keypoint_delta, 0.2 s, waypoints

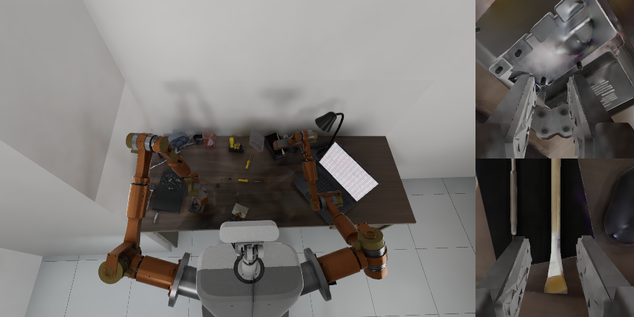R 259 1321 789, -8 92 37, 98 -1 21, 22. L -243 1388 490, -10 99 -4, 61 3 -79, 15. Camera 1446, -1 88 47, 100 1 0

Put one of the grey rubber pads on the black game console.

R501506499495500498504500499 L412492524502501509500500494
